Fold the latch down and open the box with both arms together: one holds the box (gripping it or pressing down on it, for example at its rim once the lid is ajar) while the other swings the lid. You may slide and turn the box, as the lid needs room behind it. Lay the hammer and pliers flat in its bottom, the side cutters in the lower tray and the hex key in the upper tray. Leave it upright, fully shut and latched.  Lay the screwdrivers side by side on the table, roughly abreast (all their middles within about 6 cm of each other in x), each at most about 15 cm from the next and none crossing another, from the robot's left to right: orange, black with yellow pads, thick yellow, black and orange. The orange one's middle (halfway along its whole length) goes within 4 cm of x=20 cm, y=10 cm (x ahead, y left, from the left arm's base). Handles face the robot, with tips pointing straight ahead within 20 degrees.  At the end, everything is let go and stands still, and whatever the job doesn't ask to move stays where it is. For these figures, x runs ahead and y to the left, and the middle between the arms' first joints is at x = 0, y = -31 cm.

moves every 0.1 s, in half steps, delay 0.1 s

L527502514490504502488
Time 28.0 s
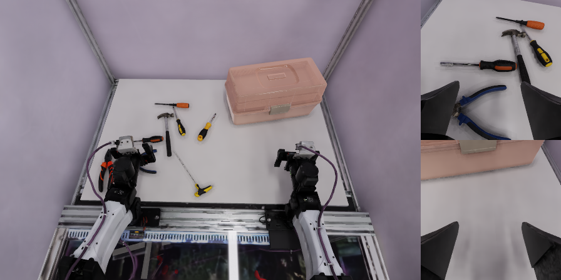C559 R578708364506518598600500493092 L425707370494517598599490508092

L554506527480510507488
L557500529480510507491
L562470544489508506486
L562442554499502502487
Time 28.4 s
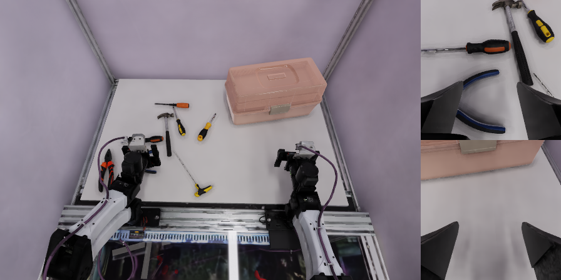C559 R578708364506518598600500493092 L432716370500536593600497501079

L574438562499504502490
L582452563490506502493
L579464560487506505493
L573468553486506507495
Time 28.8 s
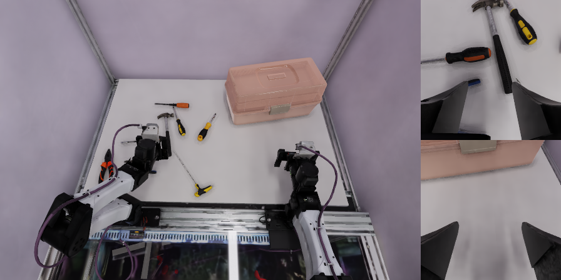C559 R578708364506518598600500493092 L443714377504545589600502494064

L578470551485508509500
L580480547479508513500
L575488543479508515500
L576490541478508517500
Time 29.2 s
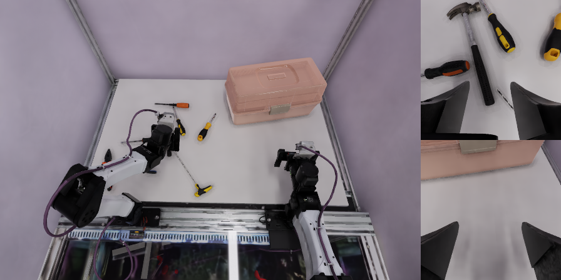C559 R578708364506518598600500493092 L456712384507555583599507487062

L575492538477510518500
L572492535477510518500
L576492536478512521500
L575494532477514523500
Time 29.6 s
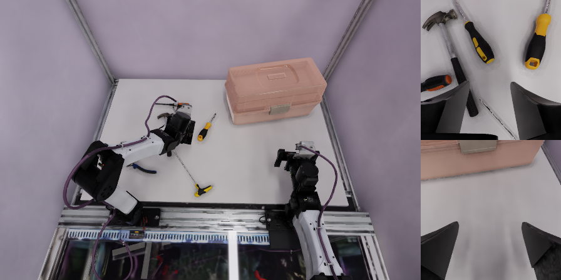C559 R578708364506518598600500493092 L468713391507565576597514479062

L572494530477514523500
L573496529476516525500
L564496523478516526500
L558496518479516524500
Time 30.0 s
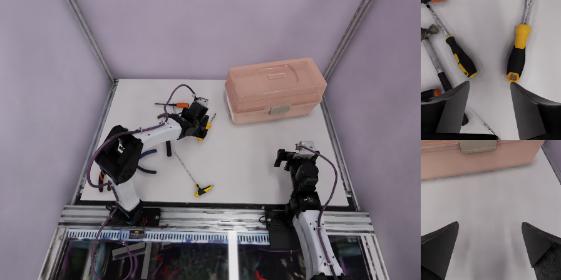C559 R578708364506518598600500493092 L480714398505573568594520472062

L547496511482516523500
L536494507483514519500
L531492504487512516500
L528492501490510513500
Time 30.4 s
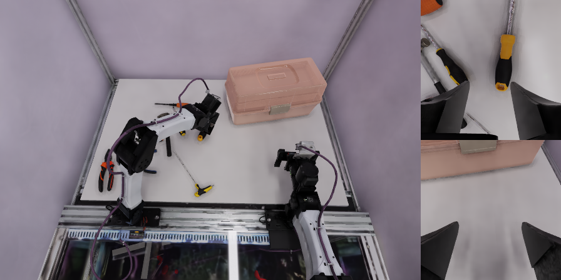C559 R578708364506518598600500493092 L488715402501579561589526464062

L524490499491508511500
L524490499492508509500
L523488503494508508500
L522488505495508507500
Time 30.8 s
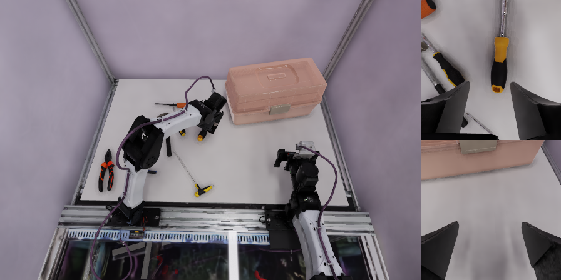C559 R578708364506518598600500493092 L491715402499582558587528461062

L523488503495508507500
L519488502496506505500
L516488498498506504500
L510488496
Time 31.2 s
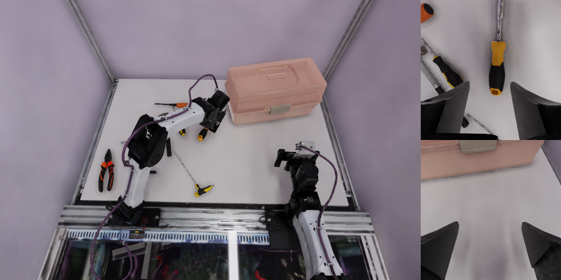C559 R578708364506518598600500493092 L492715404498583556586530458062

L509486495
L510486498
L510486498
L510486498
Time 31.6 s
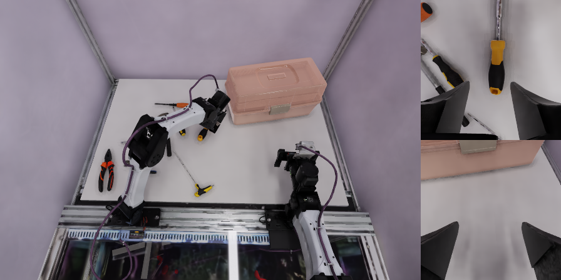C559 R578708364506518598600500493092 L492715403498583555585530457062

L508488501
L504494502
hold
hold
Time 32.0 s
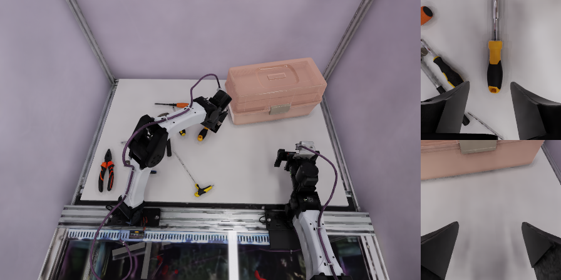C559 R578708364506518598600500493092 L494714403499583556585530456062

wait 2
L498522514500500500495
L497544527500500500495
L496570540500502500495
L499584548
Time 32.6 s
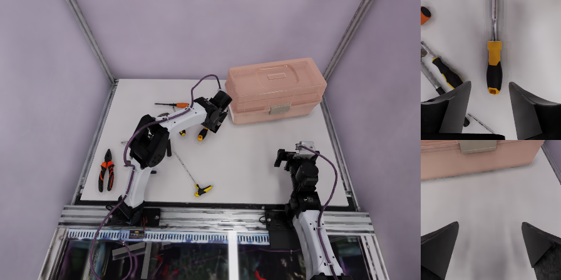C559 R578708364506518598600500493092 L494717403499583555584531455057

L497578542
L496568535
L497558523
L497556512
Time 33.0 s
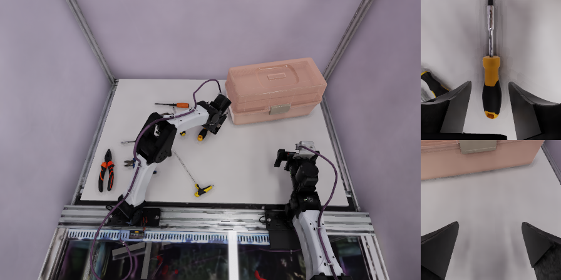C559 R578708364506518598600500493092 L495727409499583555583531455056

L493548506
L492538503
L490526502
L488524502
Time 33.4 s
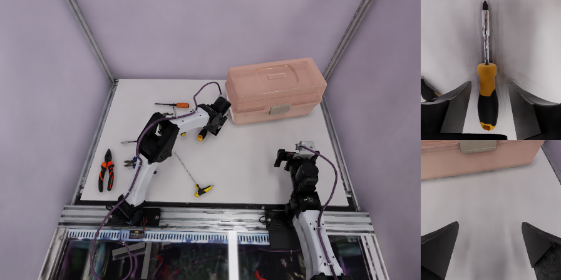C559 R578708364506518598600500493092 L495730410500583556584531455056

L487526499
L486526498
L486524496497498501460
L485524494495498502460
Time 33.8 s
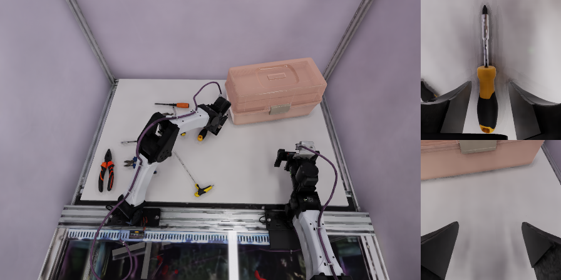C559 R578708364506518598600500493092 L496731411502582558584530455045

L483520493494498504460
L489516491494500504476
L489516491494500504477
L489516491494498504477
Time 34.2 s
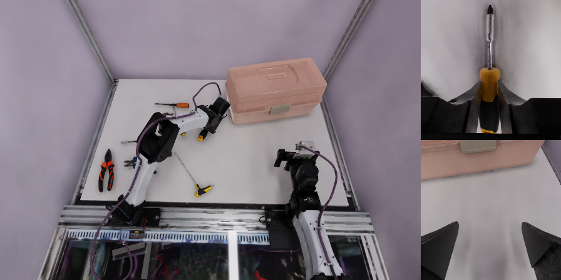C559 R578708364506518598600500493092 L495731411501582558584530455024

L489492489495498502490
L488470488495500502490
L490446483495500502490
L490420478494498504490
L490398472
L495376470
L507378483507500494490
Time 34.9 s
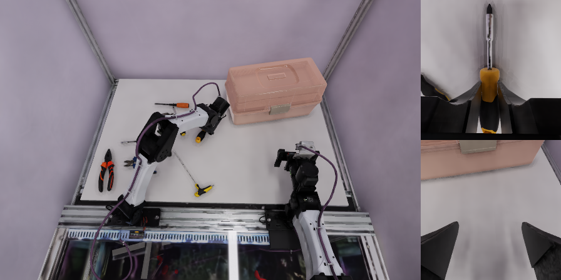C559 R578708364506518598600500493092 L492731407497586551582531453024

L520382500515500489490
L527390514520500484490
L530402517520500484490
L529408519520498484490
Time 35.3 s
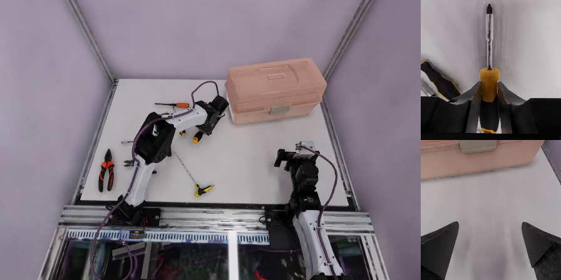C559 R578708364506518598600500493092 L490727404494587548582532452024

L529408519520498484490
L528412521520498484490
L522428516516500487490
L515458506511500494490
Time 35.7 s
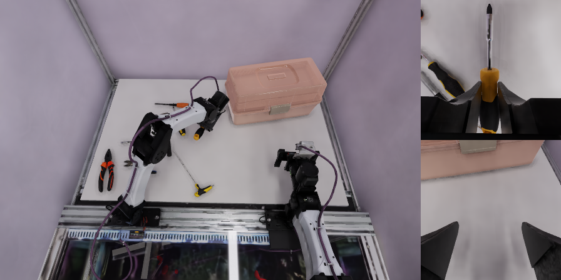C559 R578708364506518598600500493092 L492719406498585553584530454024

L505492498
L502516496
L496522498498500506490
L493522501498498506490
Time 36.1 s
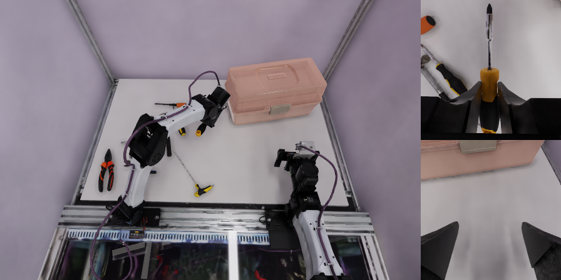C559 R578708364506518598600500493092 L494713406502583556584529455024

L492522503
L493520501
L495520502
L496518500
